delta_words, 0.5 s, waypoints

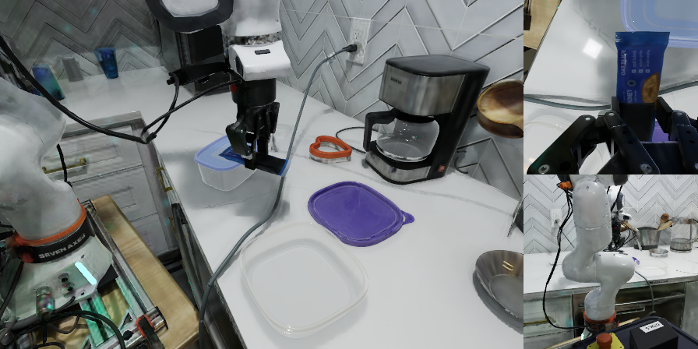R -15 280 460, 1 100 1, 51 -1 86, 42. Camera 398, -1 57 82, 100 2 0

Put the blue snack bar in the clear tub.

R right 67 down 20 near 181 ccw 13 close 39
